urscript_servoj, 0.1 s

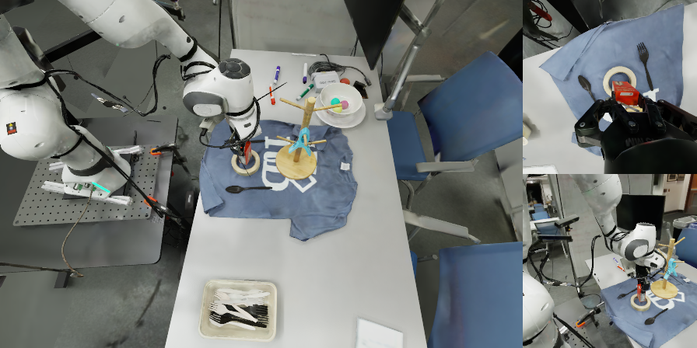R joints 19 14 -12 -140 7 154 24, 487 58 121, 1 1 -100, 41 91 1, 49. Camera 521 -421 856, 3 45 -89, 100 -6 0
servoj([0.3363, 0.2473, -0.2059, -2.4418, 0.1306, 2.6888, 0.4220])
rq_move(113)

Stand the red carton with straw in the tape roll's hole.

servoj([0.3275, 0.3380, -0.1846, -2.4164, 0.1589, 2.7467, 0.4074])
rq_move(115)
